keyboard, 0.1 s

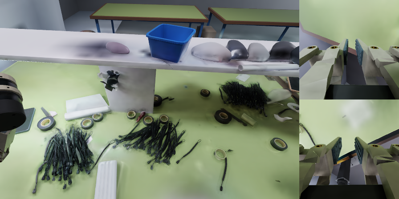R 504 438 133, -21 97 -9, 76 10 -64, 25. L -492 458 183, -53 82 -21, 84 54 0, 14. Base. Head 0 42. Camera 590, 1 69 72, 100 -2 0

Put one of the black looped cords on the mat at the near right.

R> x1 L> x1 B 4 2 0.0
